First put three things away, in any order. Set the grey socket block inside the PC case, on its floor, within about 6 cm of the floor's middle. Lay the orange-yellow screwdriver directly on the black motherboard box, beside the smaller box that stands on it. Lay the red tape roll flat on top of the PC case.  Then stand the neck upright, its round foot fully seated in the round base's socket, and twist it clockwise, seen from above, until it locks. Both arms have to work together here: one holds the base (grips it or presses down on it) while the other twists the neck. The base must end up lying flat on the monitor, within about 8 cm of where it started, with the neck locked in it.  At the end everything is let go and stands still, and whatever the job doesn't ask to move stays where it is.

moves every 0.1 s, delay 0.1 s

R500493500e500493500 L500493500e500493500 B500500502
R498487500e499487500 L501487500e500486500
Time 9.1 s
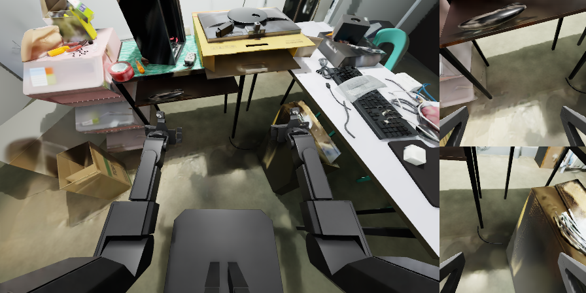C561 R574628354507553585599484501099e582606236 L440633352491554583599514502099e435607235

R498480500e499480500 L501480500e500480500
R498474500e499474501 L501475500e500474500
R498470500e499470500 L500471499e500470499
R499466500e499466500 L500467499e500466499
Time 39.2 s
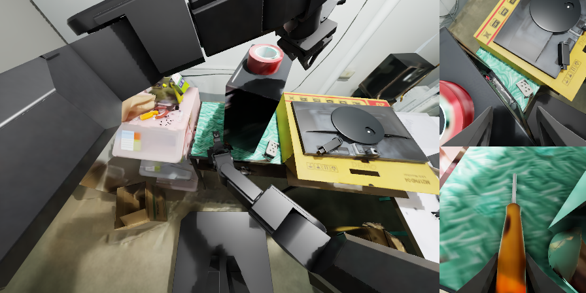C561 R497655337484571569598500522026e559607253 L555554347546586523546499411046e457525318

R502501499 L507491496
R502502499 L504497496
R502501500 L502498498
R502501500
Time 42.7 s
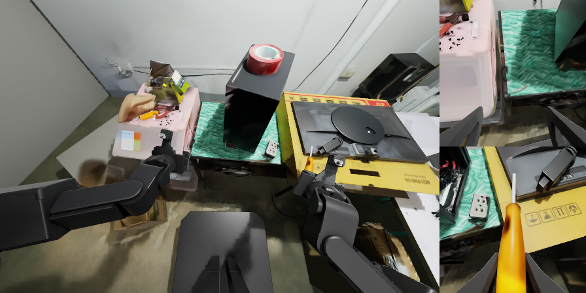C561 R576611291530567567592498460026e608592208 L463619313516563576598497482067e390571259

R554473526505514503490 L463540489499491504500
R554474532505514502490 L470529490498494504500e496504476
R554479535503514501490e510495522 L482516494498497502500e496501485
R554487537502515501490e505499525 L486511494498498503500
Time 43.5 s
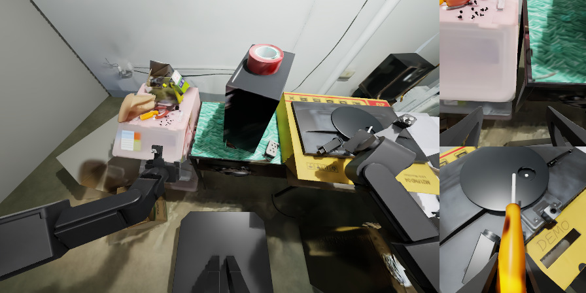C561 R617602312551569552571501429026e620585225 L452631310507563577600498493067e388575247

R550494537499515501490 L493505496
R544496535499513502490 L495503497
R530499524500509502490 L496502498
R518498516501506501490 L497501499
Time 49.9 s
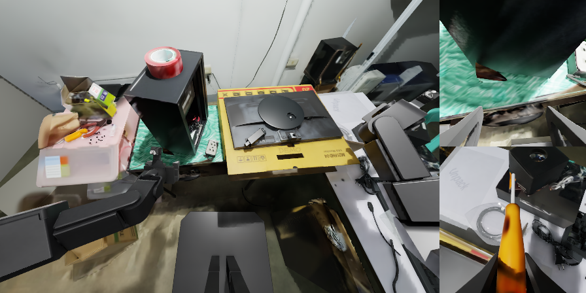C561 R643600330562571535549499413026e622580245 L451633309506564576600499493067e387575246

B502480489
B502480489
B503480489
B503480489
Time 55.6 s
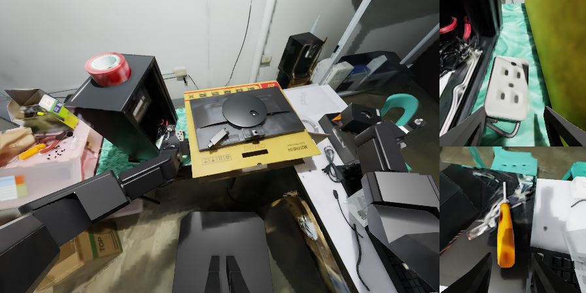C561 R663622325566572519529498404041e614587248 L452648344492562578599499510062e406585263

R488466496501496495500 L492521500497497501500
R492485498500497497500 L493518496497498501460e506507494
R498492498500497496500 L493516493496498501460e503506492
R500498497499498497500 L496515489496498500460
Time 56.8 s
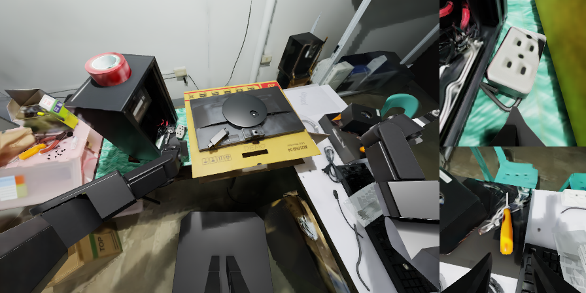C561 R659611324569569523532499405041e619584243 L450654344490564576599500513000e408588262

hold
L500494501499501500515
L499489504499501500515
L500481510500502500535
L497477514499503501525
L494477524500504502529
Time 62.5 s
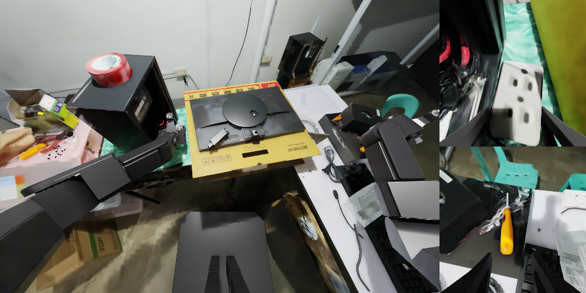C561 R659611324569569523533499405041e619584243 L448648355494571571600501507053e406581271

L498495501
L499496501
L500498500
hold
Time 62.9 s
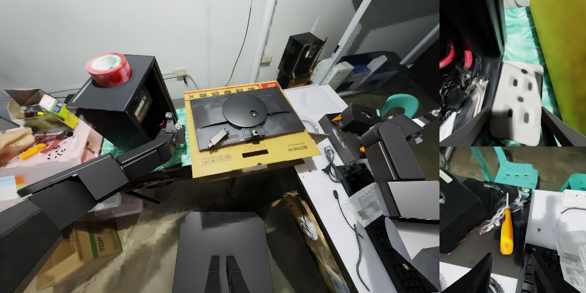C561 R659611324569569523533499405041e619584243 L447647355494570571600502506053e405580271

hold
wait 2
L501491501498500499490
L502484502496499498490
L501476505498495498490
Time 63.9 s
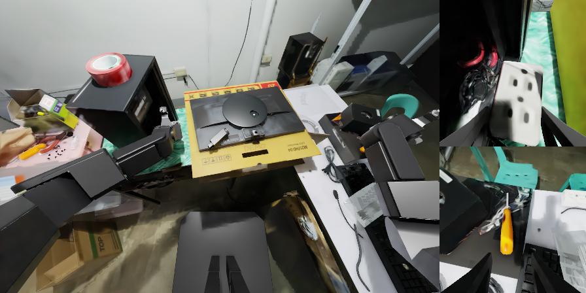C561 R659611324569569523533499405041e619584243 L441639353481574564597504525053e405578273

L503490501501478495490
L499495501501478496490
L492499503501478498490
L485505503501476499490
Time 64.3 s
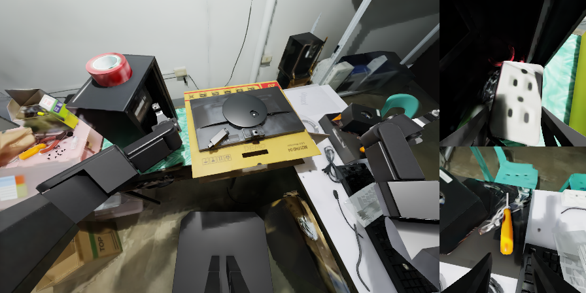C561 R659611324569569523533499405041e619584243 L437635353462573557584501554053e412583275

L481506504501475500490e532519501
L480510502500477499490
L479513500500479498490
L470516499499487500490
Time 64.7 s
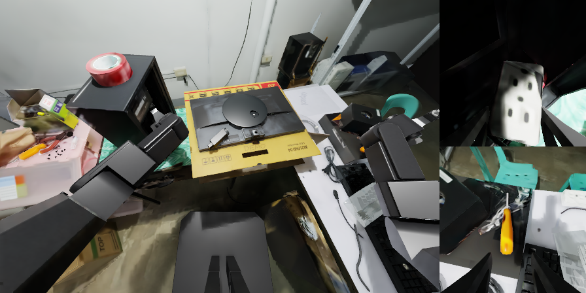C561 R659611324569569523533499405041e619584243 L430634356445569547564499577053e422588276

L468519499498493500490
L476519497498496499490
L481519496498497499490
L489520494498498499490e508509491
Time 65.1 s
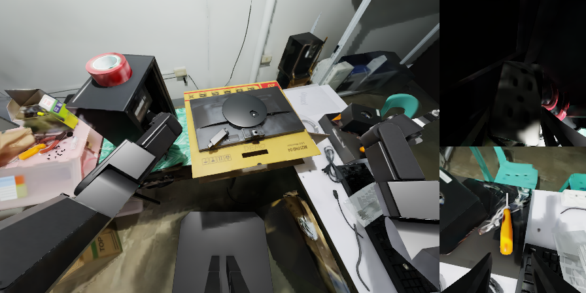C561 R659611324569569523533499405041e619584243 L420638358441568544559498581053e423589275

L493523490497497499490e511510491
L502522489496497497490
L510516493497499497490
L508509496
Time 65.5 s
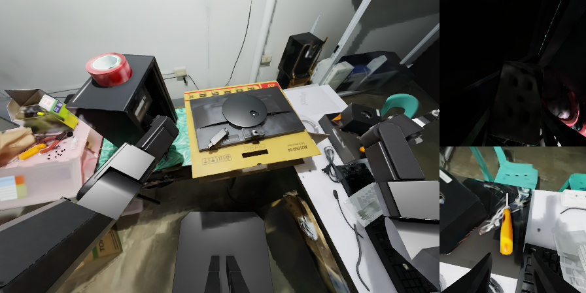C561 R659611324569569523533499405041e619584243 L415641357440567543557500582053e424591273

L506509496498499498490
L506509495498499498490
L506509495498499498490
L505507497
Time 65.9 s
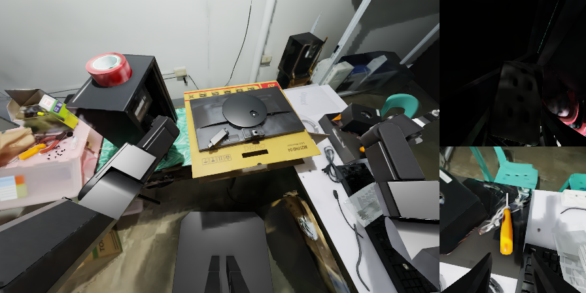C561 R659611324569569523533499405041e619584243 L416642357440568542557500582053e425591273

L502505497
L500503498
hold
hold
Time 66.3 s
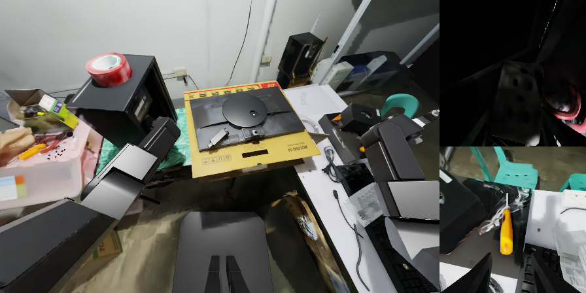C561 R659611324569569523533499405041e619584243 L417644356440569541557500582053e426592273

hold
hold
hold
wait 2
R495499503500497500500 L500499500500500500514
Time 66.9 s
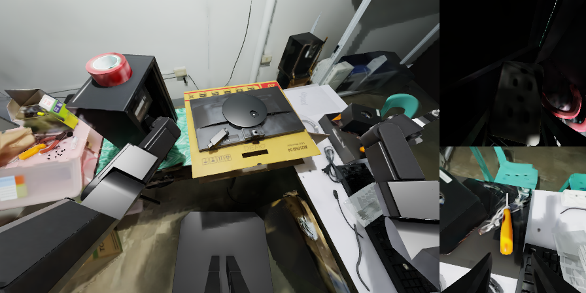C561 R659611324569569523533499405041e619584243 L417644356440569541557500582053e426592273

R489498506500493500500 L500499500500500500513
R475497512501484499500 L500499500500500500512
R464495517502477499500
R454495521503473500500 L504493498
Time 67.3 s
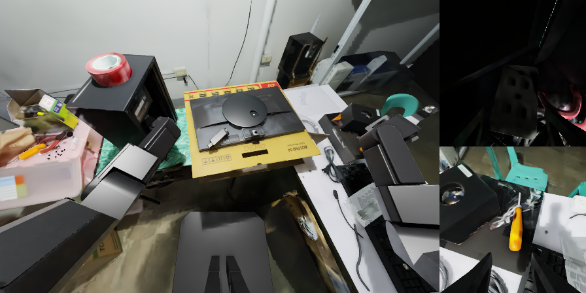C561 R653610327566567534547498412041e619585241 L417644356440569541557500582065e426592273

R452491524503471499500 L508487495
R451491523503471498500 L519479499501502500500
R452491522503471498500 L527476502
R451493521502470499500 L527479506501508500500e502498503
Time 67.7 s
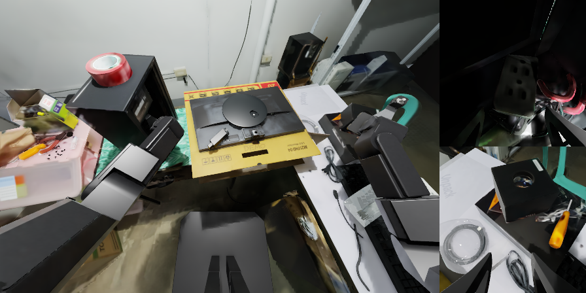C561 R634608338547564560579499439041e620584236 L422641353441571537555501584065e426592273

R452492521502471499500 L528484508501512499500e498499500
R454493520502472500500 L531493503500520497500
R453493521502471500500 L531495501499528498500
R455492522502471499500 L520490492498528502500
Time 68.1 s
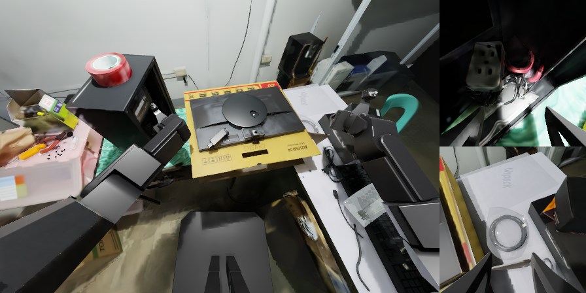C561 R613607346517563576598499479041e623581236 L436637355454574549572499570065e424591273

R458489526502472500500e504490522 L517486489498526504500
R461490527501474500500e502491528 L527468487499527508496e471479504
R462495526500475501500 L532454483498526512500e474471516
R460497526500473501500 L539447483499528512493
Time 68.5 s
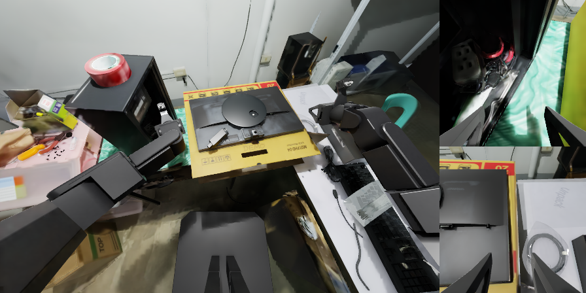C561 R591602354481560578597498525041e625577244 L445632348467575557591509540062e413584273

R464496527500474500500 L540439488502529511500
R466496528500475500500 L544447484502530505500
R463496529499475501500 L548456481501530500500
R459497530498475502500 L549466478500529495500
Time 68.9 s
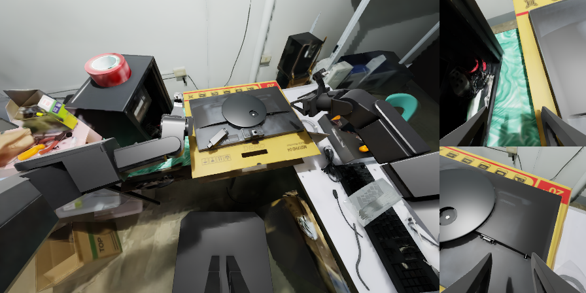C561 R573600362451560563577496564041e624571260 L462613342484573566598520502057e406572282

R456496531498474503500 L550469480502529491500e490497493
R461496530498476502500 L543477478502528490500e488502485
R467497529497480501500 L538487475501527489500
R479500522497487500500 L529500471501525492500
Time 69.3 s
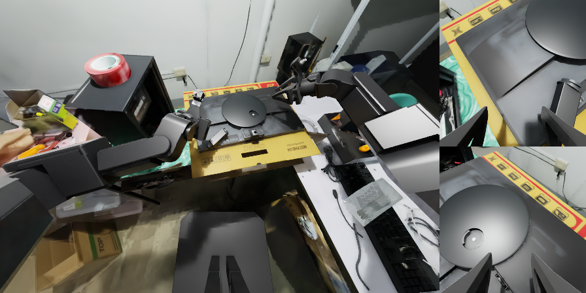C561 R554597370427558537544498590041e614563282 L485603334524572565591508459057e404570280

R487501518497494500500 L524502474502523492500
R497502509498498500500 L514503480501515495500
R501501507 L503503489501508498500
R500499503 L501501494501505499500
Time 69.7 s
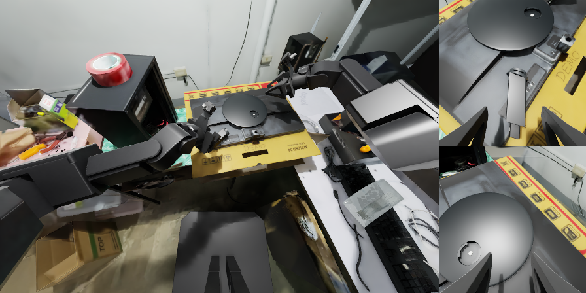C561 R549598375424559528534500594041e606558293 L496604325549567556575500434057e400571276

R499498503 L494503497
R499498503 L493503499
R499498503 L493502499
R499498503 L494502499
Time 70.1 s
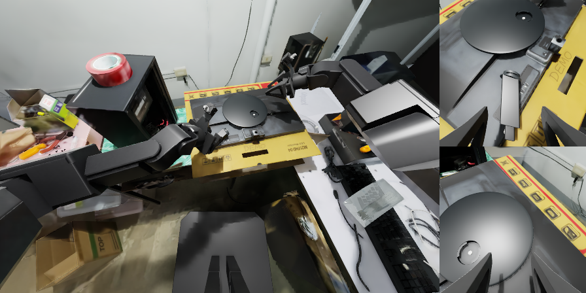C561 R549598375424559528535500594041e606557293 L497604324552566555573499432057e399570276

R498498502 L494502499
R498499501 L495502499
L498501498
hold
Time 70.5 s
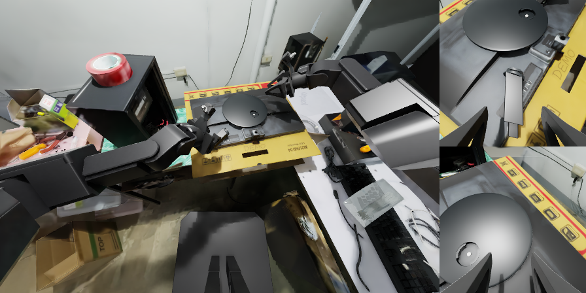C561 R549598376424559528535500594041e606557294 L496604324551566555574500433057e399570275

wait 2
L502505502
L504511504
L507522508499501501500
L509532510499502501500
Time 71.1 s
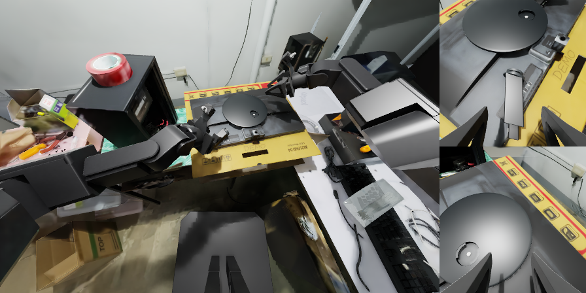C561 R549598376424559528535500594041e606557294 L496606325551565556573500432057e399570275

L510531508
L507528505
L506522504
L507519504
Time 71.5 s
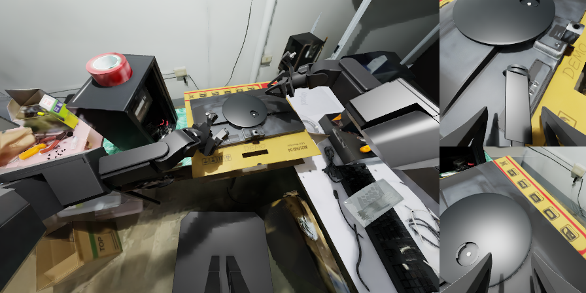C561 R549598376424559528535500594041e606557294 L498614328552565555572501431057e401573276

L507513501498500501460
L506508499498500501460
L506503500499500500460
L505503500500500500472
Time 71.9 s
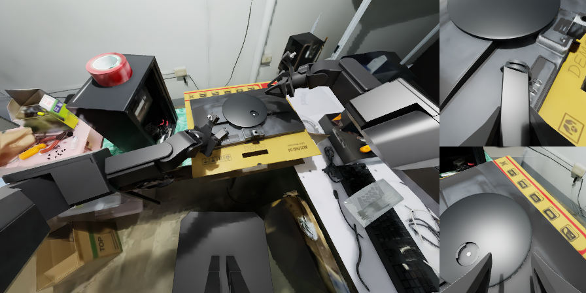C561 R549598376424559528535500594041e606557294 L498618328551566555573501431028e403574276

L506503500500501499472
L506503499499501500472
L503503500
L502502500
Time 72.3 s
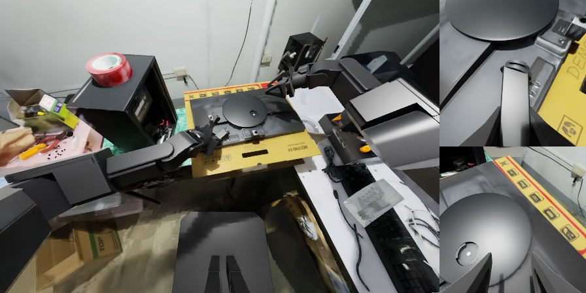C561 R549598376424559528535500594041e606557294 L499618328552566555572500431028e404574276

hold
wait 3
L500493501
L499485500
R498506501 L499474499501505501490
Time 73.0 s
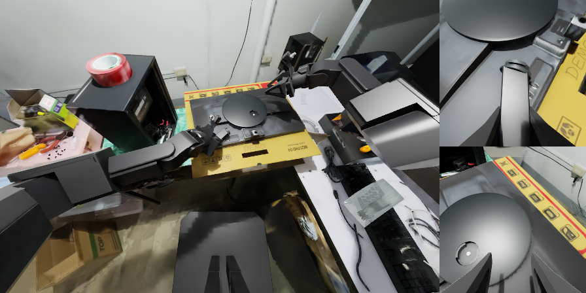C561 R549598376424559528535500594041e606557294 L500618328551567554573500431028e404574277

R495513501 L499462500503510503490
R490526501 L495450505507517507490
R488535501 L493446507509524509490
R489536501 L491447507510526510490
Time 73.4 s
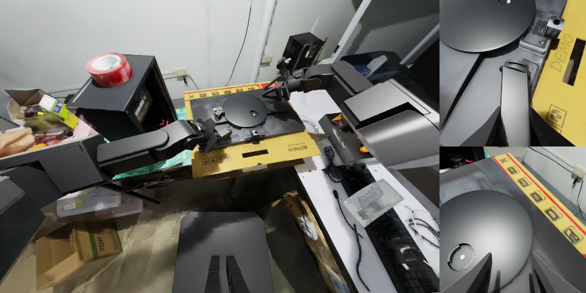C561 R546604377424558529534498594041e603558295 L500609327554572543556506418028e401566282

R493533501 L490449506509525511490e485454514
R499522501 L491451505509525511490e491457514
R502513500 L493452508509525510490
R504508500 L492457516511523512490
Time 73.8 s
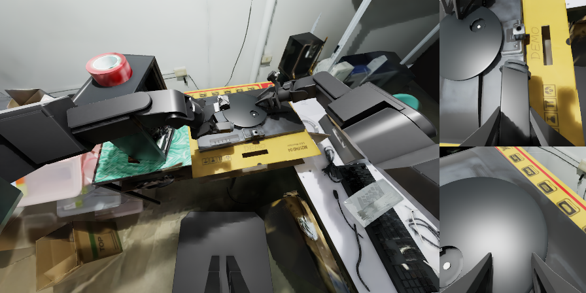C561 R542615377423558527534500594041e597559299 L499594325557579525515520403028e398548290

R504510498 L492465519511522512490
R503510498 L498476516510523512490
R503510497 L506479516511524512490
R503510497 L510485519512524513490
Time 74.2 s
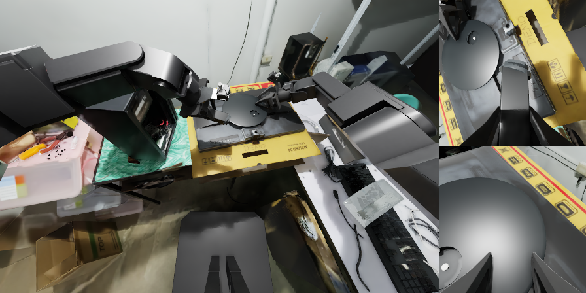C561 R543615377423557528534499594041e597558299 L496584329548586516475531408028e401533297

R503509497 L510490521513523512490
R503509497 L512497523513522512490e530492519
R503509497 L513501522513522512490
R503506498 L521501522513522510490
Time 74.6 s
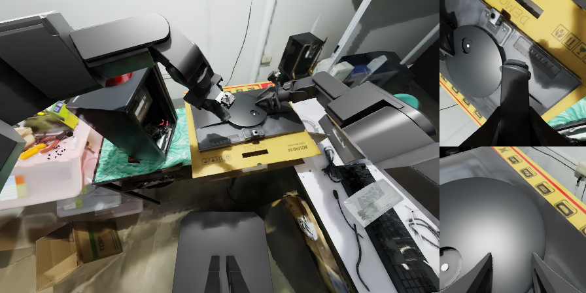C561 R543615377423557528534499594041e597558299 L498586337533593517437536431028e413527306

R503506498 L525498522514521510490
R503506498 L535496523517517511490
R503506498 L542496522519515511490
R503506498 L552500520522514513490e563482518
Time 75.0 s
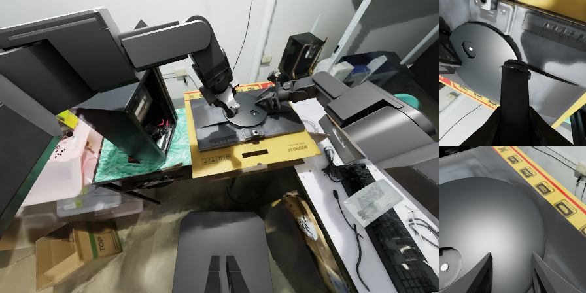C561 R543615378423557529534499594041e597558299 L507589347522592531415534459028e430527313

R503506497 L556503519523511514490e571485514
R503506497 L555501520523509513490
R503506497 L553500517520506510490
R503506497 L535504514514503507490
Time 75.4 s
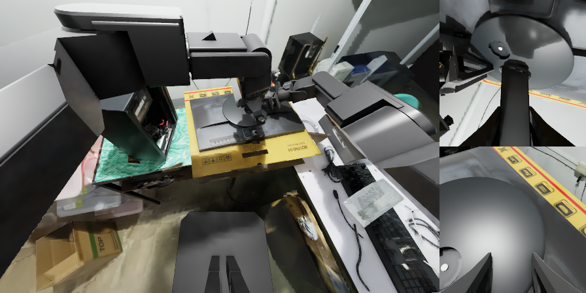C561 R543615378423557529534499594041e597558299 L529592355511581557405525482028e456524318

R503506497 L523509508508502504490
R503506497 L508511506504501502490
R503506497 L500518501
R503506497 L501512497
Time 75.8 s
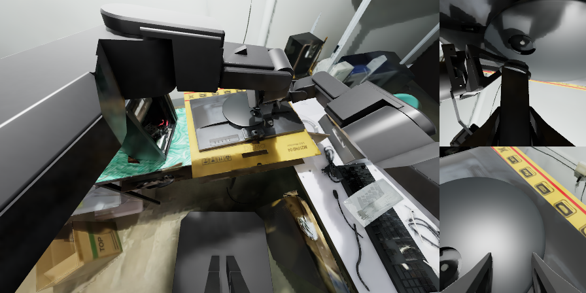C561 R542615378423557529534499594041e597558299 L536595359507574567403521487028e469525317

R503506497 L503504496
R504506497 L505498497
R503506497 L505497497
R503506497 L504497497
R504506497 L504498497
R503506497 L504498497
R503506497 L503498498
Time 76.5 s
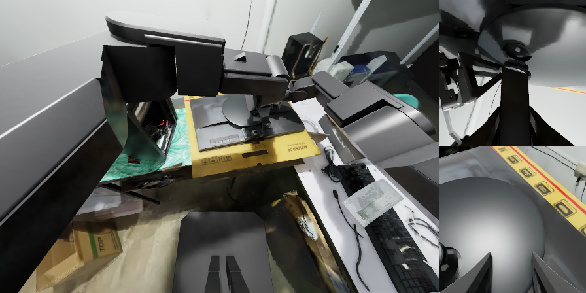C561 R542615378423557529534499594041e597558299 L536597359506574567403520487028e469527317

R503506497 L503499497
R504506497 L503499498
R503506497 L502499498
R503506497 L501499498
R503506497
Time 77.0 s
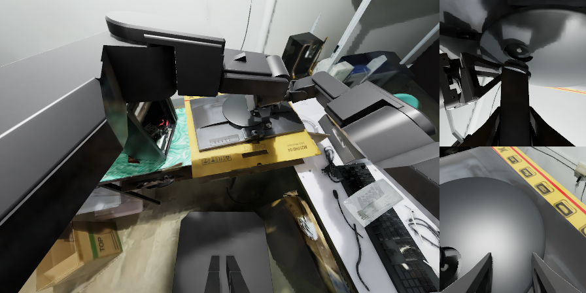C561 R542615378423557529534499594041e597558299 L536597359507574567403521487028e469527317

R503506497
R503506497
R504506497
R503506497
R503506497 L499503501501499500490
R503506497 L499506502503497501490
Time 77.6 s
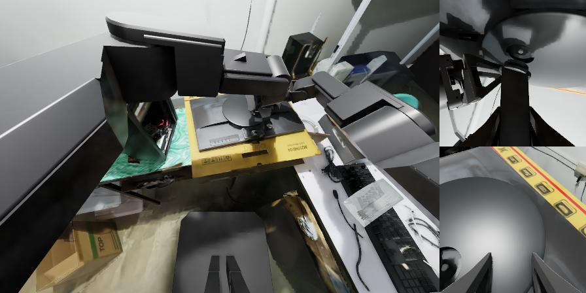C561 R542615378423557529534499594041e597558299 L537597359508574567403521488028e470527317

R503506497 L500509502502497502490
R503506497 L502509501501497502490
R503506497 L501503503502497502490
R503506497 L499502503
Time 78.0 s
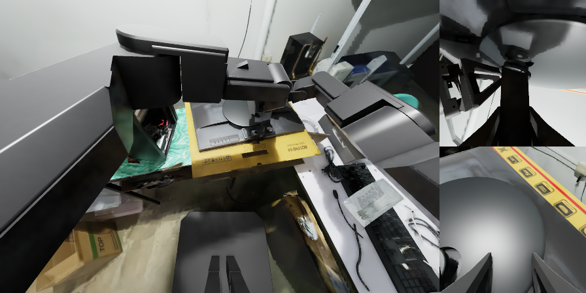C561 R542615378423557529534499594041e597558299 L537600359505572569403520486028e471530317

R504506497 L499503503
R503506497 L500503503
R503506497 L500506503
R503506497 L500508502
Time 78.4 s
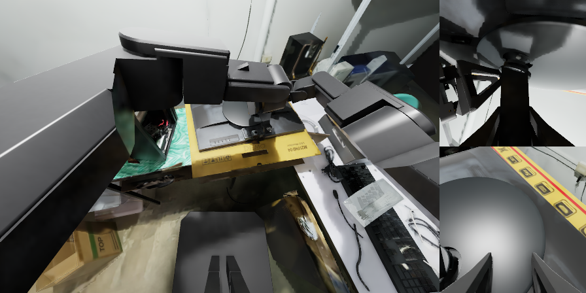C561 R542615378423557529534499594041e597558299 L537601359504572569403520485028e471531316

R503506497 L499508502
R503506497 L498510501
R503506497 L498512499
R503506497 L498513496
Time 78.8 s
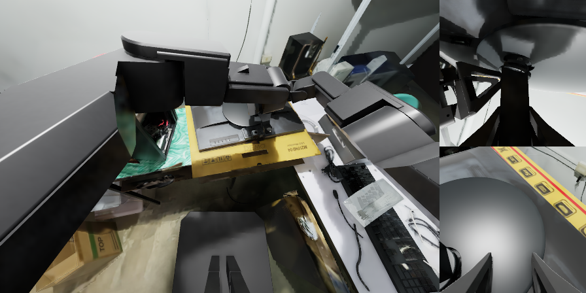C561 R543615378423557529534499594041e597558299 L537602360504571570403521484028e472532316

R503506496 L499511496
R503506496 L499507497
R503506497 L499506497
R503506497 L499506497
R503506496 L499506498
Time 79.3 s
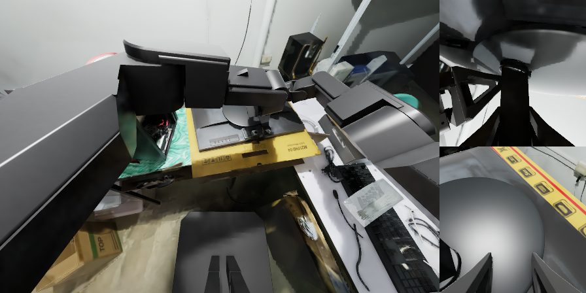C561 R543615378423557529534499594041e597558299 L537603360503571570404521484028e472533316

R503506496 L499506498
R503506497 L499506497
R503506496 L499505497
R503506496 L499505497
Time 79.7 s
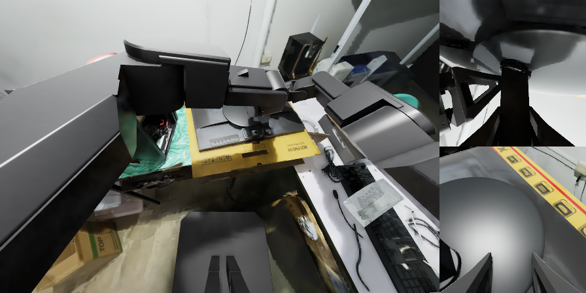C561 R543615378423557529534499594042e597558299 L537603359503571571403520484028e472533316

R503506497 L499505498
R503506496 L499505498
R503506496 L499505498
R503506496 L499505498
R503506496 L499505498
R503506495 L500505499
R504506494 L499505498
R504506493 L498505498
R504506490 L497505497
R504506488 L496505495
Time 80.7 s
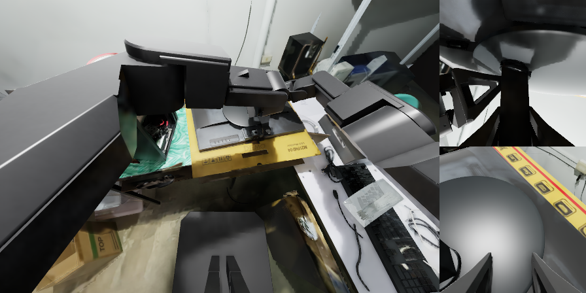C561 R543615378424559529534498594042e597558299 L537603359503571571403520485028e472533316

R506506485 L494505495
R506506484 L493506494
R506506484 L492505494
R505506484 L489506495
